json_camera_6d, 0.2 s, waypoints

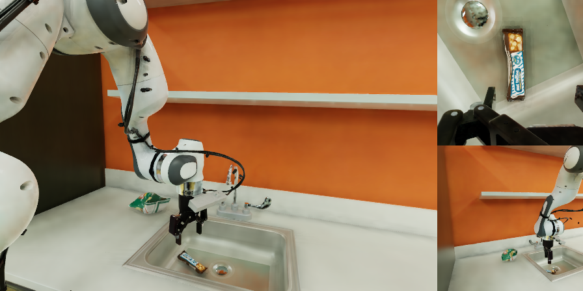R -102 322 735, -3 99 14, -66 8 -74, 88. Camera 550, 4 -99 -16
{"arm": {"position": [-0.102, 0.322, 0.735], "rotation": [0.749, 0.112, -0.653, -0.662, 0.085, -0.745], "gripper": 0.088}}

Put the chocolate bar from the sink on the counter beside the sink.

{"arm": {"position": [-0.097, 0.328, 0.746], "rotation": [0.765, 0.128, -0.631, -0.642, 0.096, -0.760], "gripper": 0.088}}
